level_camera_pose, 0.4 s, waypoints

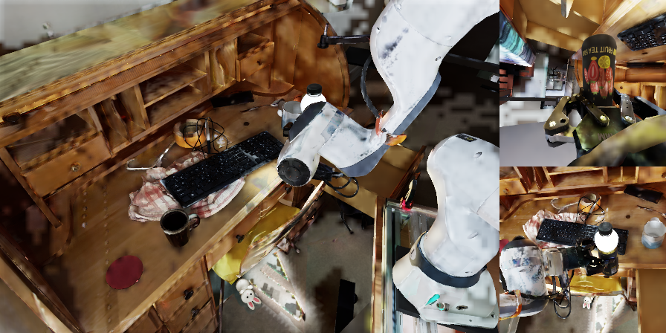R 187 551 738, 29 32 90, -96 10 28, 67. Camera 750, 0 70 71, 100 0 0
R547638435529532590404510528067

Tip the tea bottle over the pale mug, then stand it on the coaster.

R537638421524529593403505524027
